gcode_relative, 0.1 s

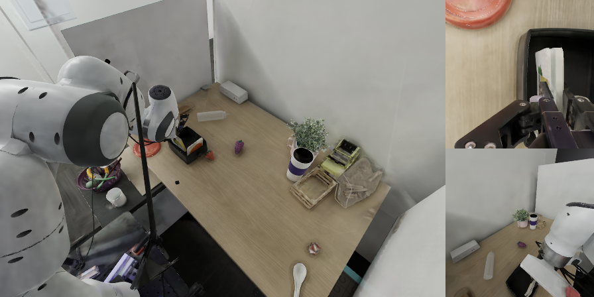R 528 378 133, 16 27 -95, 99 0 17, 14. Camera 212 -241 868, 45 43 -78, 70 -72 0

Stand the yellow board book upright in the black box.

G91 G1 X-1.6 Y-0.2 Z-2.2 A0.0 B0.0 C0.0 S0.0
